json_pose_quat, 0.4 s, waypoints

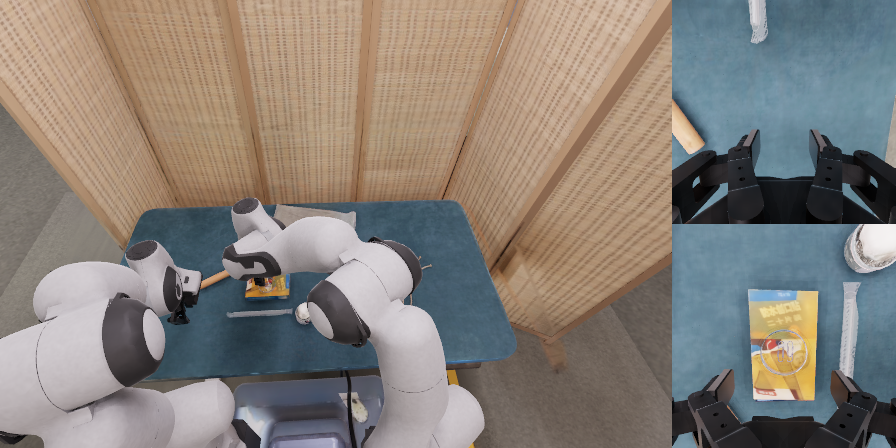R 482 177 115, 0 0 -100, -100 -8 0, 83. L 332 388 110, 0 -1 -100, -99 -10 0, 44. Camera -113 -68 1098, 64 1 -77, 4 -100 2
{"right": {"position": [0.482, 0.177, 0.115], "rotation": [0.000, -0.735, 0.678, 0.000], "gripper": 0.083}, "left": {"position": [0.332, 0.388, 0.110], "rotation": [0.003, 0.742, -0.670, 0.001], "gripper": 0.044}}

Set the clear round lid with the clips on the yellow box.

{"right": {"position": [0.481, 0.177, 0.128], "rotation": [-0.001, -0.735, 0.678, 0.001], "gripper": 0.085}}
